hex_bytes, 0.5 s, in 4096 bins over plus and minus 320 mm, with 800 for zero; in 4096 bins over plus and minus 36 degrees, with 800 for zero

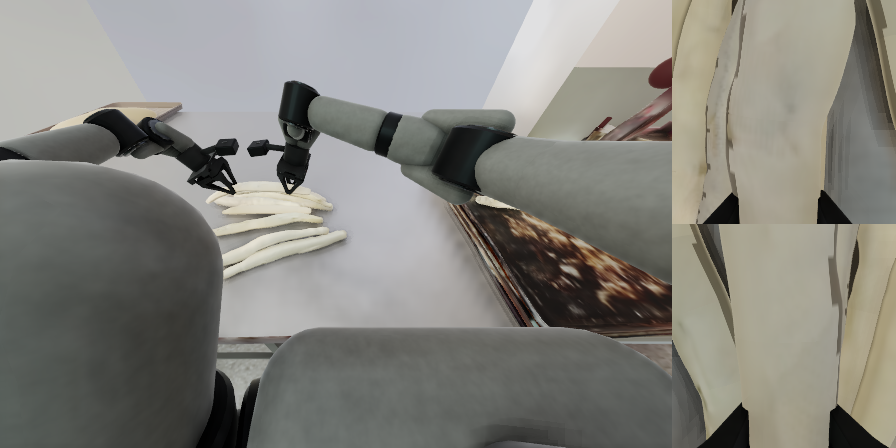R -127 327 460, -30 95 3, 7 -1 100, 25. L -290 331 464, 47 87 10, 9 7 -99, 25. Base. Camera 422, 0 72 70, 100 0 0

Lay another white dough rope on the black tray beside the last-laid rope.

800800800800800800BA77FD803804800800800BB87FF76F7FD
